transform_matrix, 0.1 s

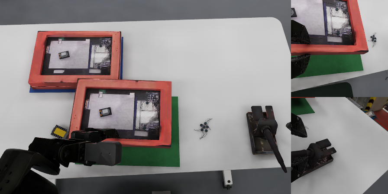R 366 -440 136, 56 37 -74, -30 -74 -60, 42. L 339 68 95, 28 -46 -84, -94 4 -33, 22. Camera 161 -5 859, 39 -2 -92, -1 -100 2
right matrix: 0.773 -0.305 0.556 0.366 -0.560 -0.740 0.373 -0.440 0.297 -0.600 -0.743 0.136; gripper: 0.042
left matrix: -0.182 -0.944 0.275 0.339 -0.888 0.037 -0.459 0.068 0.423 -0.328 -0.845 0.095; gripper: 0.022

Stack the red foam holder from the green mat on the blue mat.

right matrix: 0.775 -0.308 0.553 0.365 -0.559 -0.741 0.372 -0.445 0.295 -0.597 -0.746 0.151
left matrix: -0.163 -0.940 0.300 0.403 -0.898 0.015 -0.441 0.116 0.410 -0.341 -0.846 0.107; gripper: 0.000
